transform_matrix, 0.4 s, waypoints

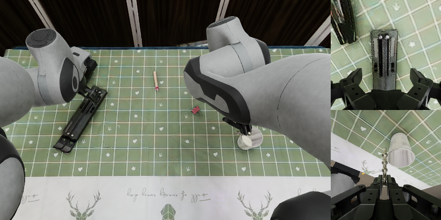R 401 -260 171, -51 -36 -78, 64 -77 -6, 9. L 520 274 84, 0 0 -100, -39 -92 0, 85. Camera 163 -37 871, 38 3 -93, 5 -100 -1
right matrix: 0.577 0.638 -0.510 0.401 0.531 -0.767 -0.359 -0.260 -0.621 -0.064 -0.781 0.171; gripper: 0.009
left matrix: 0.920 -0.392 0.000 0.520 -0.392 -0.920 0.001 0.274 -0.001 -0.001 -1.000 0.084; gripper: 0.085

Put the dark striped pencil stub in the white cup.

right matrix: 0.582 0.562 -0.587 0.402 0.415 -0.827 -0.381 -0.291 -0.699 -0.022 -0.715 0.177; gripper: 0.000
left matrix: 0.920 -0.393 -0.001 0.520 -0.393 -0.920 0.003 0.274 -0.002 -0.002 -1.000 0.084
